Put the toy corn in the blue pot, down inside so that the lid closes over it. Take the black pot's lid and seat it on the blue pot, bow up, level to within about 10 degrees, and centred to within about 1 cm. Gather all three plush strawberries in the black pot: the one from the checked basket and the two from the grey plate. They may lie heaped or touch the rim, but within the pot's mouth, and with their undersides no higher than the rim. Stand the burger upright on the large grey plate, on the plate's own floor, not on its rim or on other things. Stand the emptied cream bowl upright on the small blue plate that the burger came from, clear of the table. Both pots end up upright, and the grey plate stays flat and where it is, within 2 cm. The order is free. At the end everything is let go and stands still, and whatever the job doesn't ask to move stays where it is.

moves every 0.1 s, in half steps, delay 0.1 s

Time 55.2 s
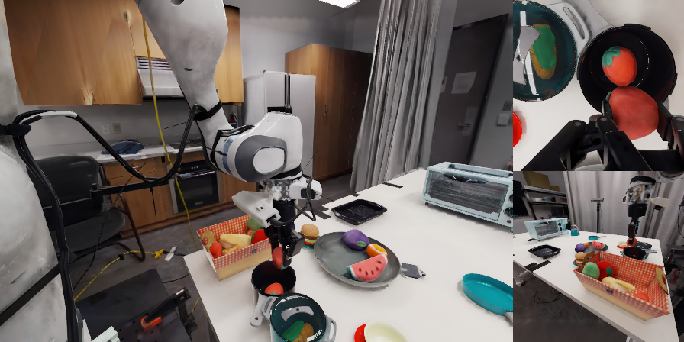C516 R510588360499600499447500585039e448437314

hold
hold
hold
R503502501
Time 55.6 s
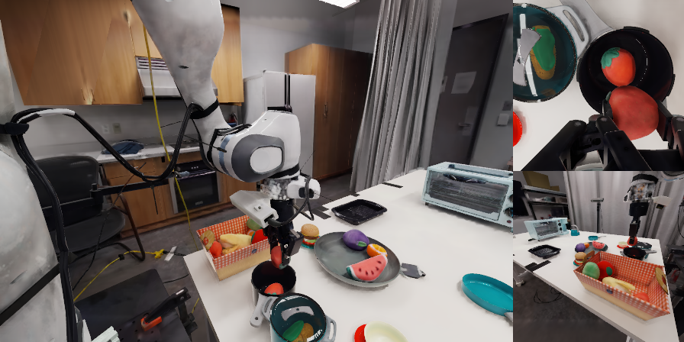C516 R510587360500600500446500584039e447437313

R503502501
R503502501
R503502501
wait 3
R511512508
R519522515
R519548515
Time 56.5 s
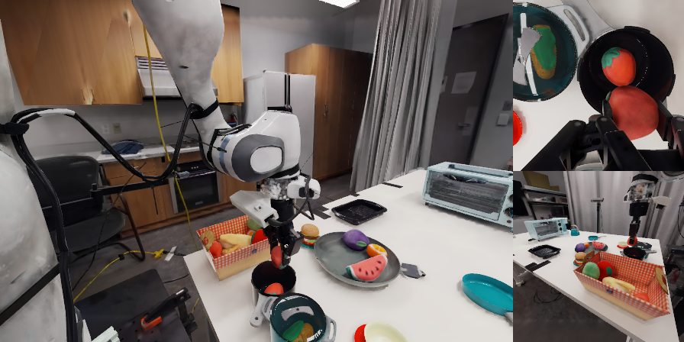C516 R510587360500600500446500584039e448437314

R516570514
R510580511
R506580508
R506566508
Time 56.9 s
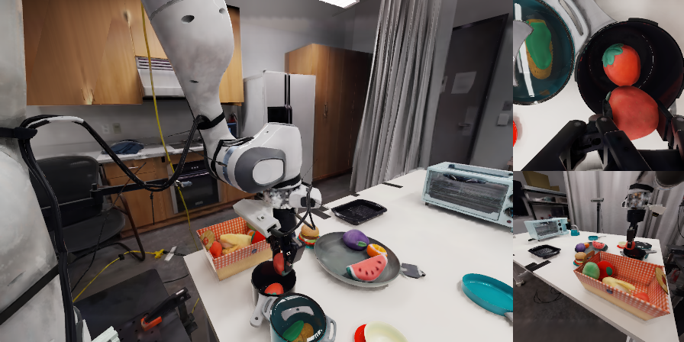C516 R511596361500600499447501585039e453440319

R507552510
R499538503
R492528497
R491518496
